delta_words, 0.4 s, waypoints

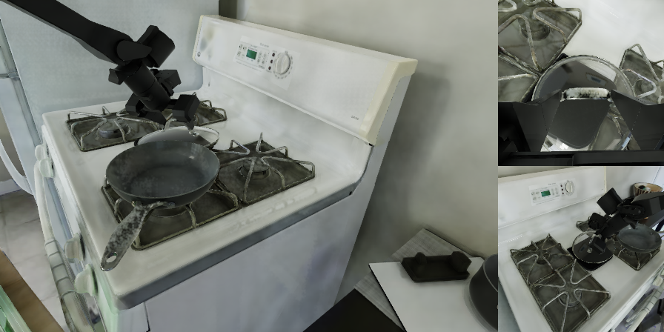R -164 320 707, 36 82 45, 89 -15 -44, 76. Camera 394, 3 52 85, 100 -6 0

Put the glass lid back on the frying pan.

R right 2 up 64 near 3 tipaway 1 cw 1 close 41
